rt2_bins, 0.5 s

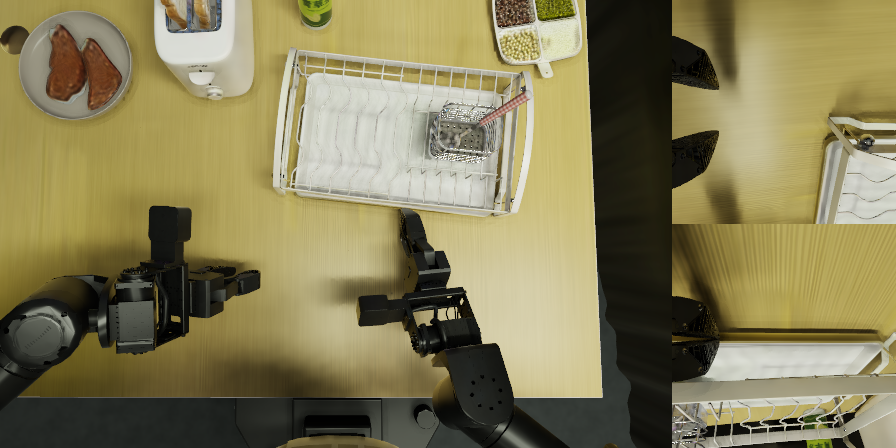R 385 -128 25, 80 16 -58, 60 -6 80, 0. L 277 160 76, 18 -33 -93, -10 -94 32, 41. Camera 301 -2 866, 8 0 -100, 0 -100 0

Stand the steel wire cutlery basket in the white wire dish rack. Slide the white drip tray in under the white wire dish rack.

0 128 129 129 128 128 128 254 128 128 128 128 128 128 141
